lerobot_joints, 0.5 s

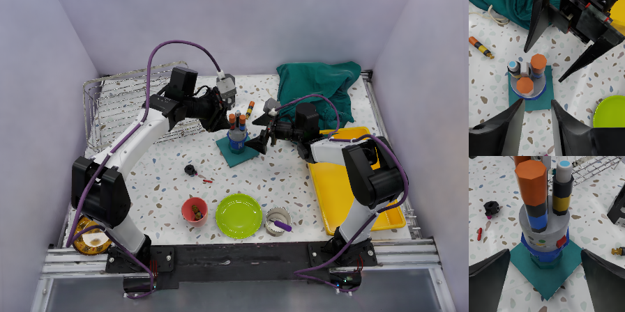R joints 19 101 48 37 -50 -13, 374 -41 135, 34 92 -18, 94 -34 -1, 83. L joints -25 95 83 -30 37 25, 359 36 222, 28 -79 -54, -93 -36 5, 28. Camera -178 23 961, 49 -1 -87, -3 -100 0
{"right_j1.pos": 18.7, "right_j2.pos": 101.2, "right_j3.pos": 47.7, "right_j4.pos": 37.0, "right_j5.pos": -49.8, "right_j6.pos": -12.9, "right_grip.pos": 97, "left_j1.pos": -25.2, "left_j2.pos": 95.3, "left_j3.pos": 83.1, "left_j4.pos": -30.0, "left_j5.pos": 37.0, "left_j6.pos": 25.2, "left_grip.pos": 33}

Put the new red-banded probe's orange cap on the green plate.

{"right_j1.pos": 18.7, "right_j2.pos": 101.2, "right_j3.pos": 47.7, "right_j4.pos": 37.0, "right_j5.pos": -49.8, "right_j6.pos": -12.9, "right_grip.pos": 97, "left_j1.pos": -24.4, "left_j2.pos": 95.4, "left_j3.pos": 82.3, "left_j4.pos": -26.8, "left_j5.pos": 36.6, "left_j6.pos": 26.4, "left_grip.pos": 33}
